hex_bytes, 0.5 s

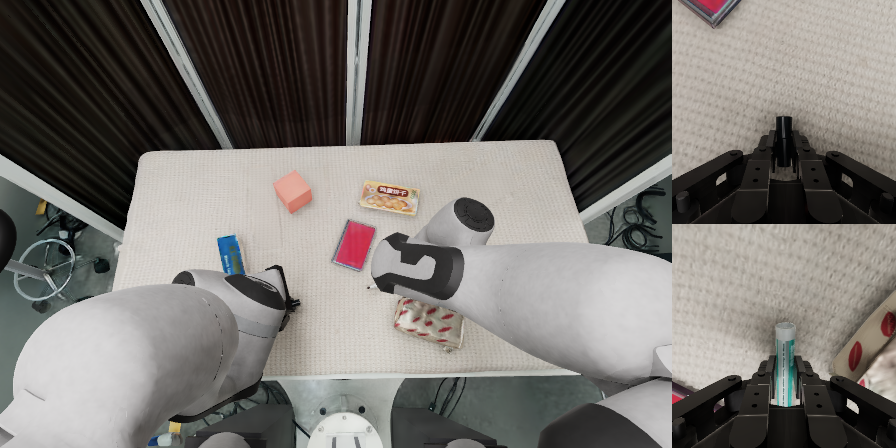R 156 840 209, -18 98 -6, 29 -1 -96, 15. L -119 842 141, 38 92 10, 29 -1 -96, 13. Camera 874, -1 93 38, 100 1 0

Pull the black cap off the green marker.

8017F8805800800800FFD7FA800804800800800FF6
